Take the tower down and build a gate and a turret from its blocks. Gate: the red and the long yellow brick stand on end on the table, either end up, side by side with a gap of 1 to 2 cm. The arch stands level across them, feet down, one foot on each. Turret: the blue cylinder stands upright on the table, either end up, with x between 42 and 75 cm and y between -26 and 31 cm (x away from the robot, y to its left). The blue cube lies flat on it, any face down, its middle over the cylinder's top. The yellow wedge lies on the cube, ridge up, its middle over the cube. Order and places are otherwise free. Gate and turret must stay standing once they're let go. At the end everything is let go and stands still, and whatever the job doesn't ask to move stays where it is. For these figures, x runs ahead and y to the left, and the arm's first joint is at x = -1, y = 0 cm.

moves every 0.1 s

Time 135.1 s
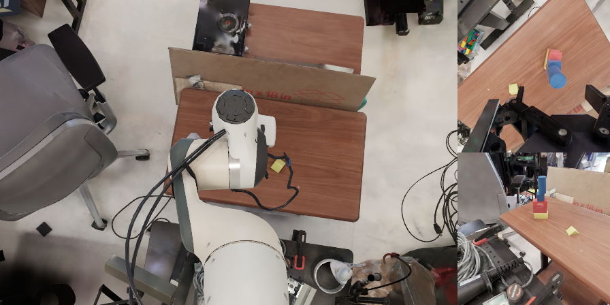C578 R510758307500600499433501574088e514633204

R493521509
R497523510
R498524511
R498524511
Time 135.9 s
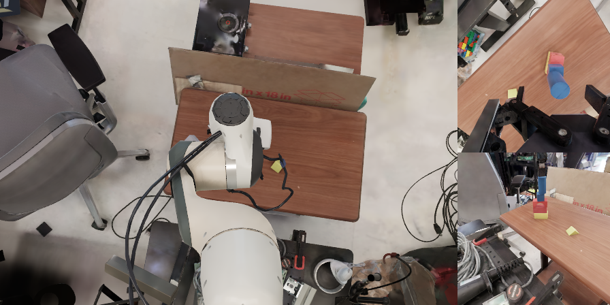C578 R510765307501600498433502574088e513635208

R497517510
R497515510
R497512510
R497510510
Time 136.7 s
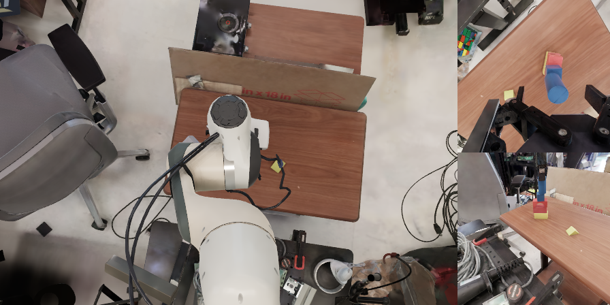C578 R509769308501600499433501574088e512636210

R501504505
R502500504
R502498503
R501497501
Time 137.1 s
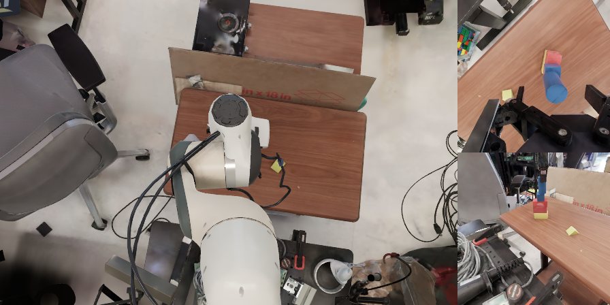C578 R509770310500600500433500574088e513637211

R500498500
R499499498
R499499498
R500500498
R500500498
R500500498
R500500498
R500499498
hold
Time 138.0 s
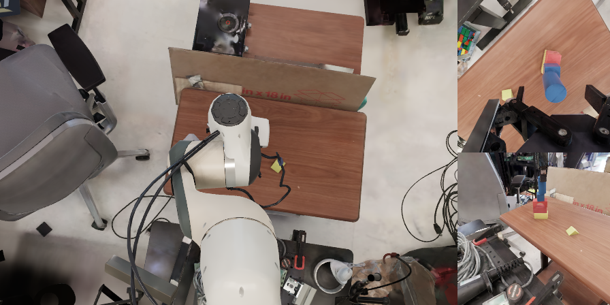C578 R509770310500600500433501574088e513637211

hold
hold
hold
R500499500500500500483
R499499501500500500483
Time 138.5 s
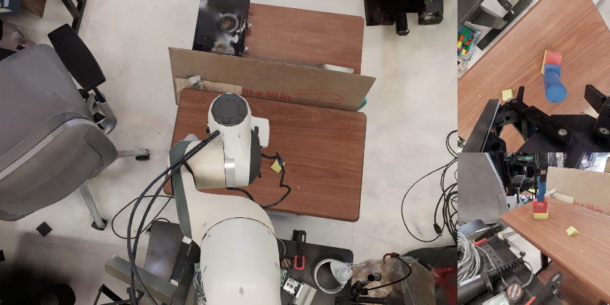C578 R509770309500600500433501574079e513637211

R499499501500500500460
R499499501500500500460
R499499500500500500460
R499500500500500500460
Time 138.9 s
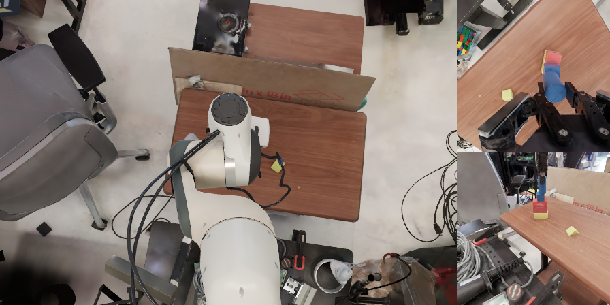C578 R509769310500600500433501574033e513637211

R499500500500500500464
R499500500500500500470
R499500500500500500471
R499500500500500500471
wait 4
R500488500
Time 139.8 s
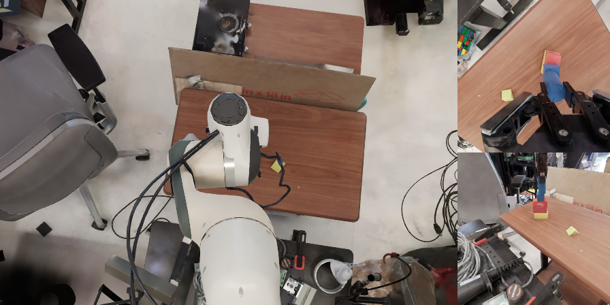C578 R509769310500600499433501574030e513637211

R501477500
R507469493
R513465485
R522479475
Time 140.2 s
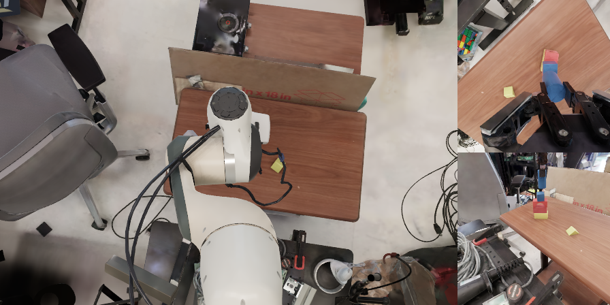C578 R509763309501600499433501574030e513636209

R530496467
R533510462
R533522463
R531527466
